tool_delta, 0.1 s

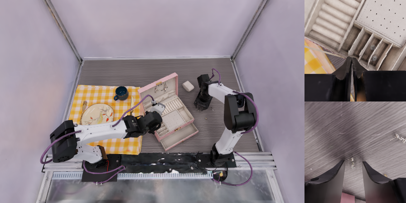R 285 926 489, 15 97 21, 87 -2 -50, 29. L -5 843 341, 36 73 58, 84 1 -54, 0. Camera 947, -1 87 50, 100 1 0

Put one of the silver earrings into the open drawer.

R495499503502499498501 L494500502500498501500
